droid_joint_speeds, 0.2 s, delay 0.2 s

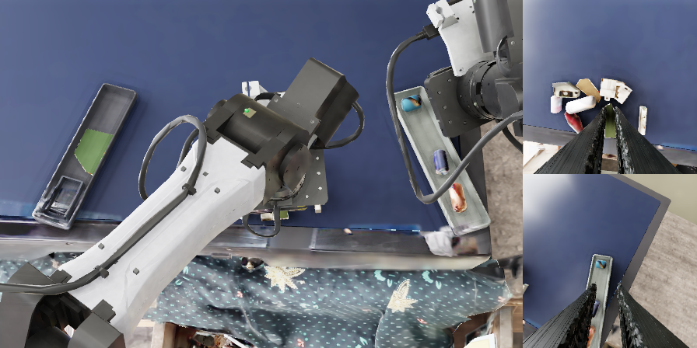R joints 16 119 110 -45 -4 -8, 518 -148 189, 55 22 -80, 42 -91 3, 30. L joints -36 129 119 -63 -14 -39, 434 45 126, 37 2 -93, 8 -100 1, 15. Camera -15 21 940, 50 5 -87, 1 -100 -5

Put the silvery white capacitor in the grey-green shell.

[0.07, 0.00, -0.01, 0.02, -0.07, -0.22, 0.62, 0.00, -0.05, 0.04, -0.02, 0.01, -0.01, 0.88]
